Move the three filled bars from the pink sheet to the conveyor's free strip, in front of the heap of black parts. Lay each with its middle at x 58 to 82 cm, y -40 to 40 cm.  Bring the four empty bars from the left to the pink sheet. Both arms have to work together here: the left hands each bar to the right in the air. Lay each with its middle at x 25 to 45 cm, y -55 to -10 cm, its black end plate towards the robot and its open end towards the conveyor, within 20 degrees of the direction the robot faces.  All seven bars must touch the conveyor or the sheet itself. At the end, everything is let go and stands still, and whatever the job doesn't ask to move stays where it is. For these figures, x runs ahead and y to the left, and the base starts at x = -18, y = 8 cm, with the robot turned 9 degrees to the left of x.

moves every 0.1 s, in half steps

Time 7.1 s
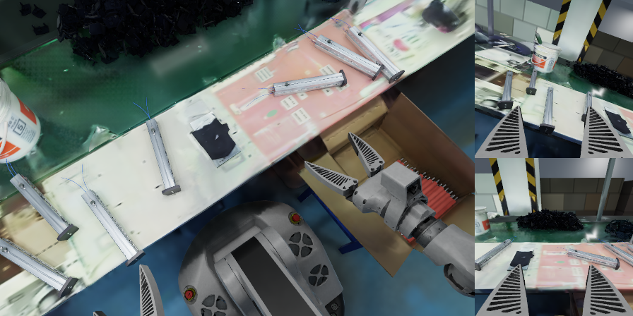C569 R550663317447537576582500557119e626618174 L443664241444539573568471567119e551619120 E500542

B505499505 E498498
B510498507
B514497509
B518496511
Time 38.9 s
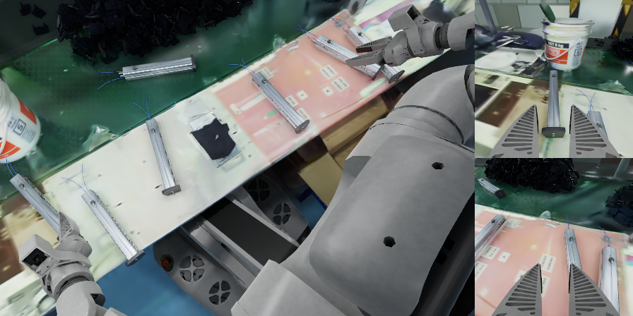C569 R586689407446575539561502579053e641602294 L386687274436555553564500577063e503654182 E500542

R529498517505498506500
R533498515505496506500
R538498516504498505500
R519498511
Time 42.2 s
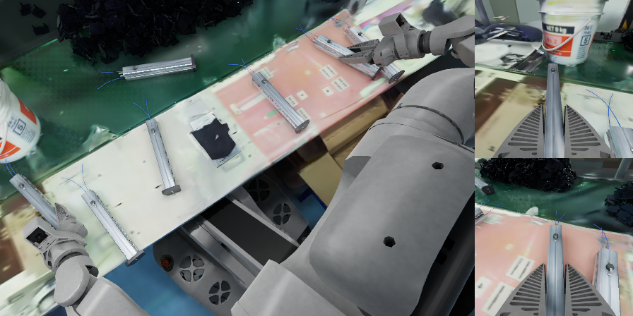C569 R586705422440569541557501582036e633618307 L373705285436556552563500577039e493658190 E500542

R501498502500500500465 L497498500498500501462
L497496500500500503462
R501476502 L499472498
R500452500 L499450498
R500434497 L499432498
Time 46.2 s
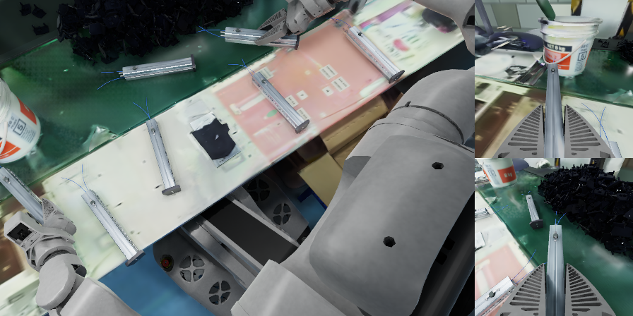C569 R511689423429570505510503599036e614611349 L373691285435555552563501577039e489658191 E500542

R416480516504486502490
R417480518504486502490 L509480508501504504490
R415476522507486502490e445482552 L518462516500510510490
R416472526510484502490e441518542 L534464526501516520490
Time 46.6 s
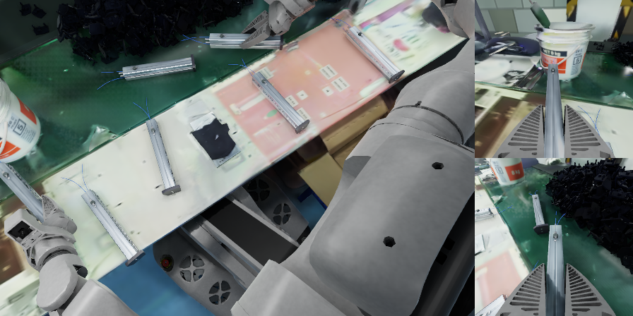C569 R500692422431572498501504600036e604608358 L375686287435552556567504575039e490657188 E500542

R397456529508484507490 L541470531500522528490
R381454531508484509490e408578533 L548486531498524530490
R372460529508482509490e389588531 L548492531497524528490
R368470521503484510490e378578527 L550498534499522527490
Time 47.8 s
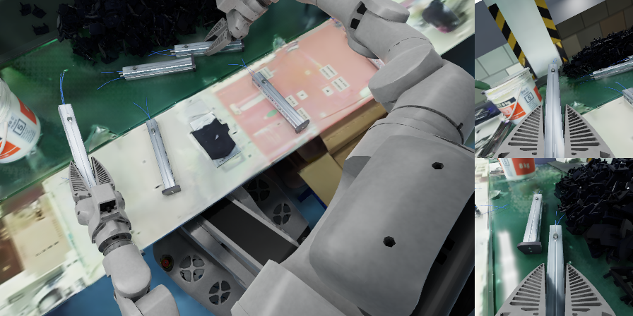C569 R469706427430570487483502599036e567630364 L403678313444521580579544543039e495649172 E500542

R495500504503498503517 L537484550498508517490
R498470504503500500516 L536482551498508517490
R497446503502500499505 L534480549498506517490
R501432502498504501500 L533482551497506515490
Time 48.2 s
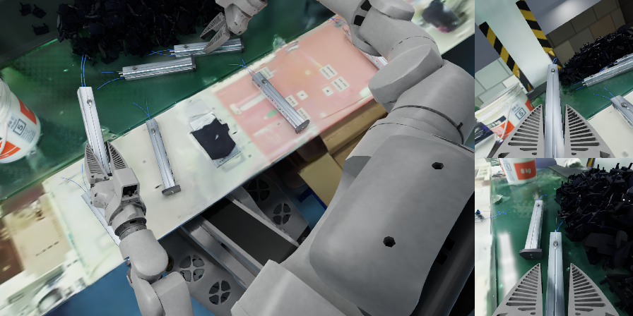C569 R468699426429569487483502599051e569628365 L412676323447517583576553537039e493651175 E500542

R502430499497508503500 L533482551497506515490
R504438489488516504500 L529482549497504515490
R502444480481524508500e562478497 L530484550496504514490
R504458476478530508500e564484490 L529482551497502513490
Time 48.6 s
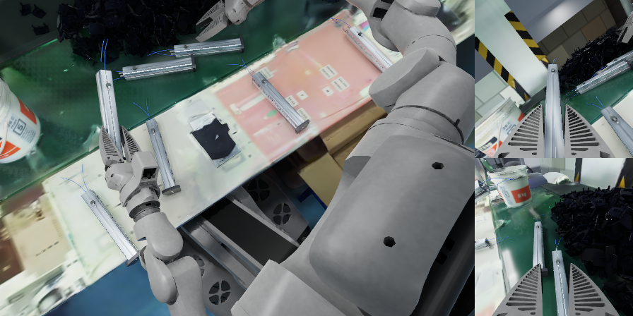C569 R466684424423563490496511599051e579625365 L420673334450514585572561532039e490654180 E500542

R507466477478530508500 L529480551497502513490
R509478470477528506512 L529480551497502513490
R509484467475528504512 L526480551499500511490
R506484467475528507507 L527480553499500511490
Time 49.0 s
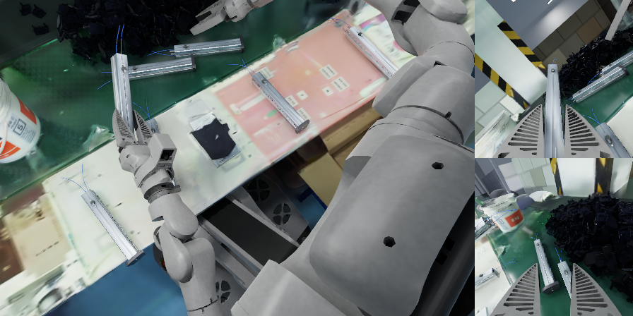C569 R465673420416555498516528595061e589625361 L427671344450512586568567529039e489657188 E500542

R505486465475528507500 L527480553498500510490
R504490463475528507500e521544455 L525480554498500510490
R501488463475528507500e510556451 L525480554498498510490
R497486461473530508500 L527480556498498510490e511512558
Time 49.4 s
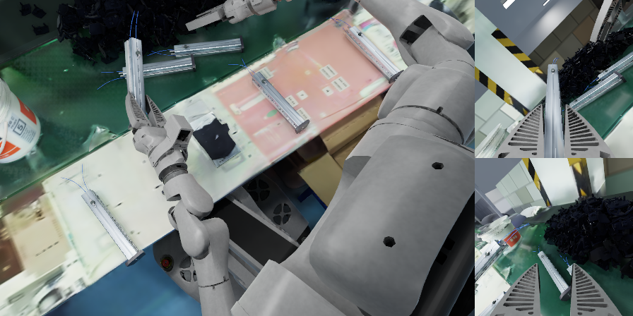C569 R464667415413549508533545583061e593632353 L434668355450512586564572527039e489660198 E500542

R497482464475530510500 L525478554498498510490
R496478467476528512500 L529478556498500510490
R495476468476528512500 L529480556498500510490
R495472471476530512500 L529480556496498508490
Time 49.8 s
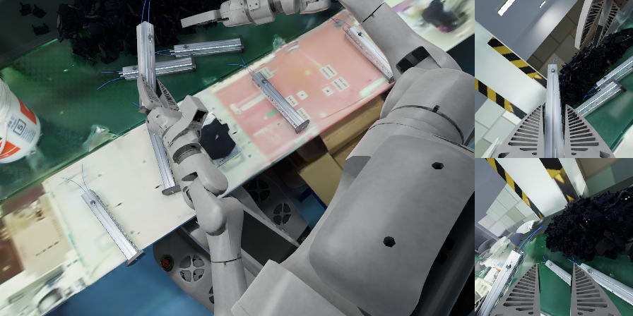C569 R463661409412544518544561566061e592642343 L441665365449511586559577525039e490661209 E500542

R493470472476530512500 L529480556496498508490
R494466477477530513500 L528478557498498507490
R495464481477530513500 L527480556498498507490
R498478488486520508500 L516482536499498506490
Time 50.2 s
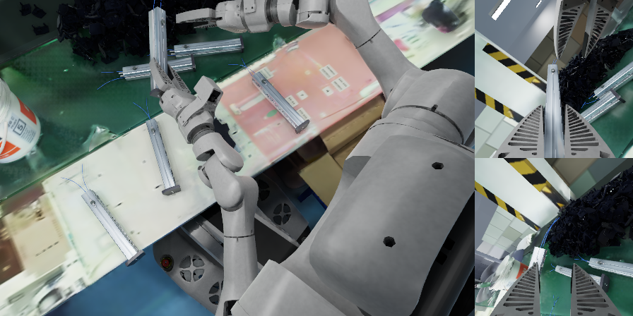C569 R461654404413541528550573547061e590650332 L447663376449511585556580524039e492661221 E500542

R498480491488516507500 L511482530499496506490
R498482491488518507500 L514484530499496506490
R496480488488518507500 L516484533
R497486490489514506500 L509486524501498504490
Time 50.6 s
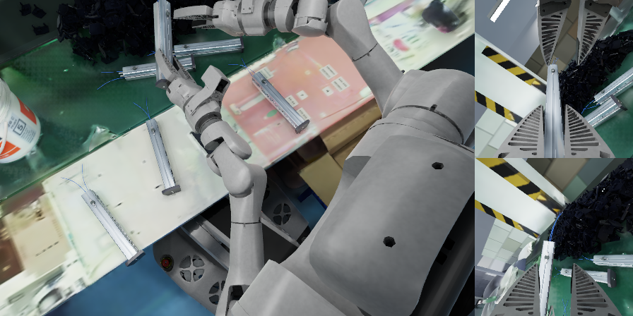C569 R461650402415540534551579535061e588653326 L450661381447511584554581524039e493660228 E500542

R498486494491512505500 L507486518
R499490496493510503500e507500492 L507488515498498504490
R499490496495508504500e512496496 L506488513
R502494499496506501500 L506490513e484496518
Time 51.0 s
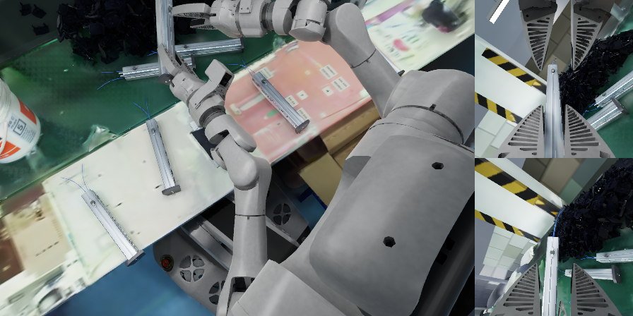C569 R460648401416539538551582528061e588654324 L452660384446511584553582523039e494659231 E500542

R500496497496506501500 L506492513e483496517
R499494498497506503500 L500490510501500504490
R499492498495508504500e514494499 L502492509
R501494502496508501500e519490505 L505492509
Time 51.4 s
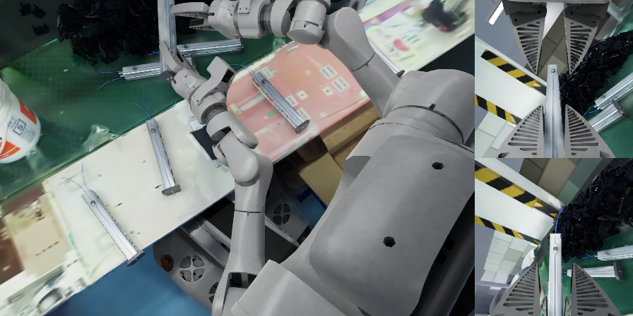C569 R460647400417539540550583523061e589654323 L453660386446511584552582523039e492659233 E500542

L503492507
L501492504
L498494501
L500494500
L500494500
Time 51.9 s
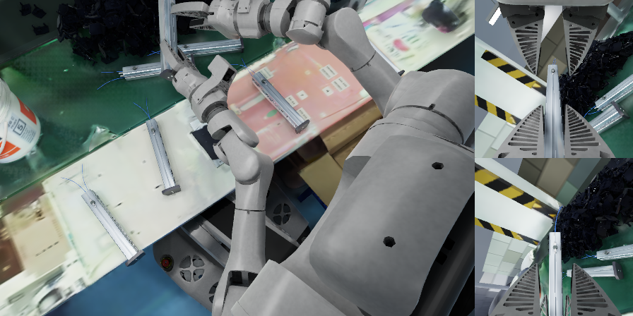C569 R460647400417539540551583522061e590653324 L453659386446510584552582523039e492659234 E500542

hold
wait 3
R483506508500496500500
R468512515
R456512522500494500500
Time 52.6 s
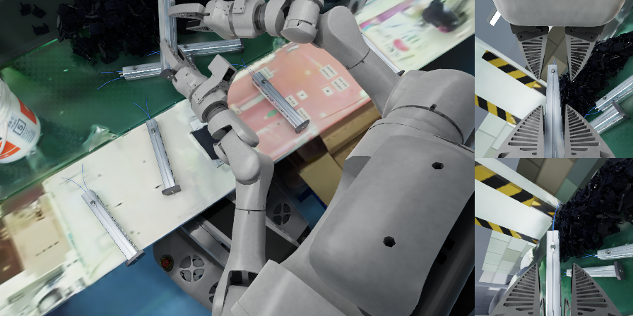C569 R456650402417540538551583522061e588653327 L453659387446510584551583523039e492659234 E500542

R452512523e479488545
R458508524e486488540
R469506525 Le482498507
R481500518 Le481498508
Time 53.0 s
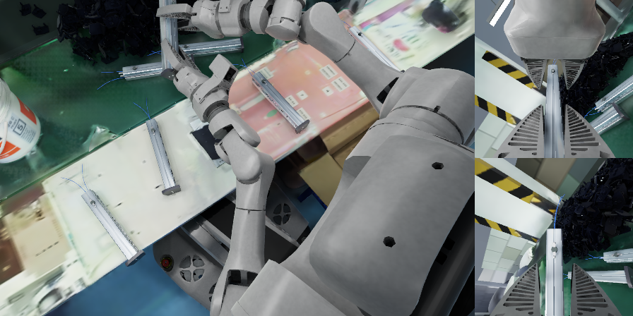C569 R449653405416541537551583523061e585652332 L453659387446510584551583523039e491658235 E500542

R490496510 L494502499
R495494507503500500460
R498494504503500500460
R498494504500500500460
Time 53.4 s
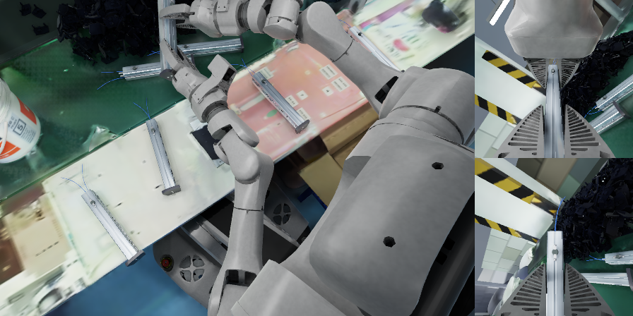C569 R448653405417541537551583524033e584652333 L453659387446510584551583523039e490658235 E500542

R500496503500500500468
R500496503501500502468
R500498503500500500468
L503502500498500501526
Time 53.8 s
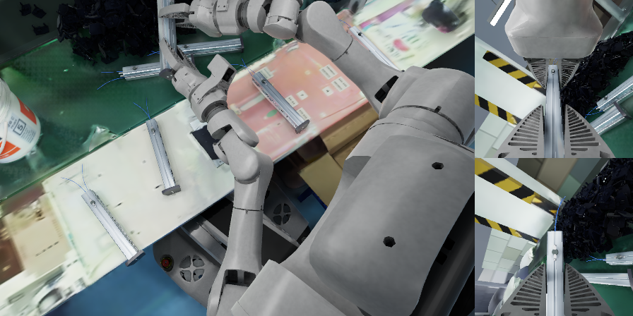C569 R448652405416540537551583524033e584652333 L453658387446509584551583524039e489658235 E500542

L503502500498500501526
L503502500500500500524
L500502500500500500506
hold
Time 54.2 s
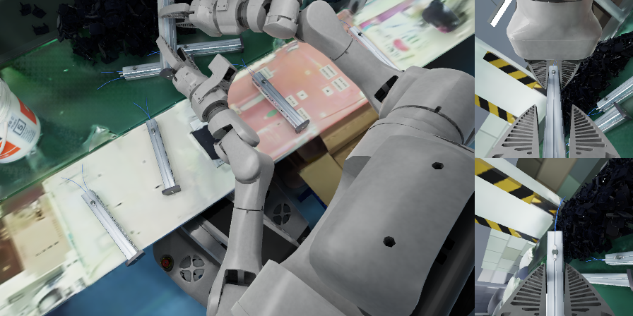C569 R448652406417541537551583524033e584651333 L453658387446509584551583524063e489658234 E500542

hold
hold
L521492488505510503500
L542482476512520506500
L556478465516526507500
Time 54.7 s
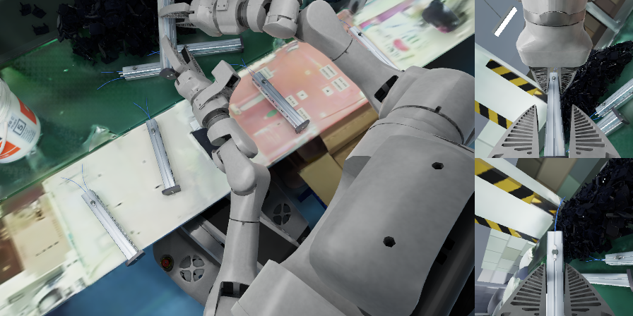C569 R448652406417541537551583524033e585651334 L458655384454503589551583524063e487660227 E500542

Re513492507 L560480460516528507500
R514520492507498489490e527482514 L543492445513520503500
R530542483514496476490 L527500432510514497500
R544554475515494467490 L514510428507506492500
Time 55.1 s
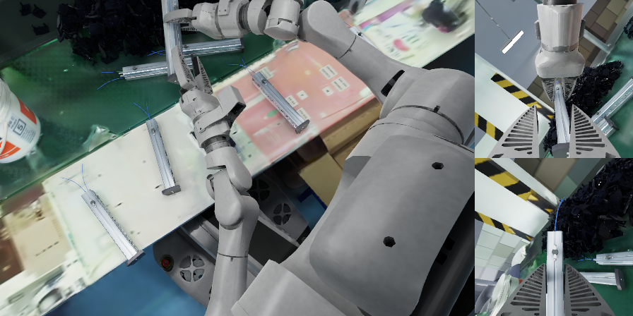C569 R452657404421547538559576529033e589648336 L465653373465495593553581525063e483661211 E500542

R548552474515492467490 L502516426502500490500
R554548477513490469490 L495520427500496487500
R560544482512492470490e554452529 L491520428500496484500
R563542480510492471490e558442530 L491522428500494484500
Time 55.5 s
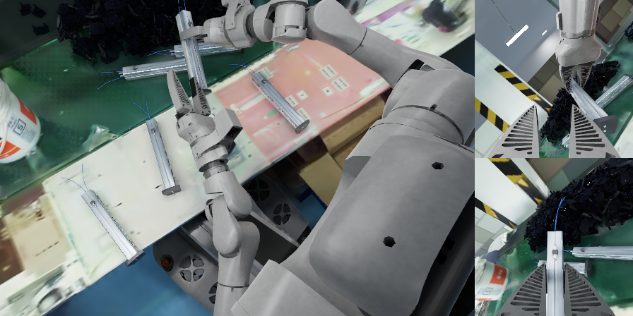C569 R462666400430559539571559539033e596642339 L463657359462497592560576527063e485659197 E500542

R566540483509492470490 L491522428499494486500
R568538486506492472490 L492522429497494484500
R569534483506490475490 L489522429499494483500
R570534482504490476490e550438514 L489522429499492483500
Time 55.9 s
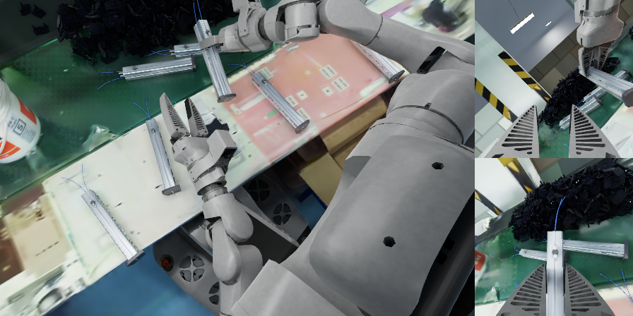C569 R476672398439569539578544545033e604634342 L460661346457502590566569530063e489655184 E500542

R572534481503492475490e551430518 L489522429499492483500
R574536484503492475490 L489522429499492483500
R574534484501492476490 L489522429499492483500
R574530484500492477490e533456499 L490522431499492483500
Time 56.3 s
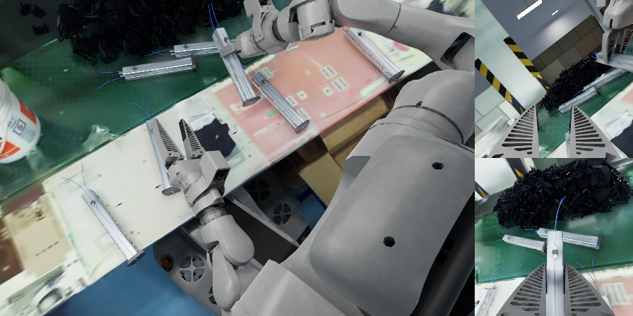C569 R490676397449577538582530549033e612624343 L457665332452508587572561534063e493649173 E500542

R574526487498492478490e536450500 L490522431501492482500
R576532483498490478490 L490522431501492482500
R577530484497492480490 L490520431498490481500
R578524489497494480490e528464490 L489520432498490481500e530456451
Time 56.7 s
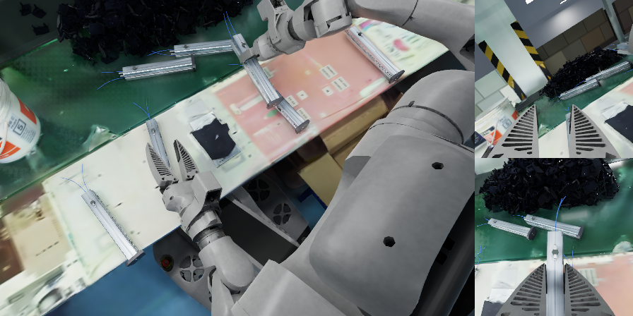C569 R504680396457583536582519554033e617618342 L453668318448514584576552538063e496642162 E500542

R578522491498494481490e531454493 L488522430499490480500
R578528486495492481490 L488524430501490479500
R580528485495492481490 L489522432499490480500
R577522490496494483490 L489520432498490478500
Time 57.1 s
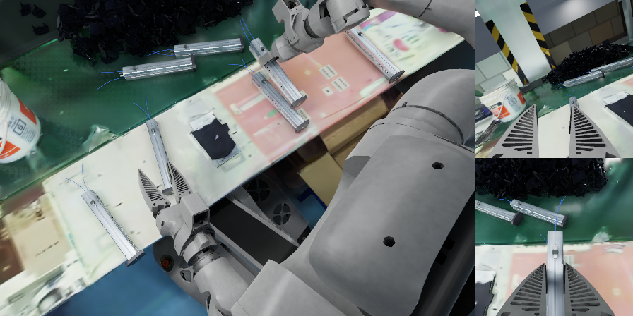C569 R519683395466588533581510558033e621612341 L449673305444522580579542544063e500633154 E500542

R575522491495494484490e524460491 L489520432498490478500
R546516494497496490490e520454499 L496512460500494487500
R544530488496496488490 L498512466501494489500
R544528491497496490490 L491512461500492487500
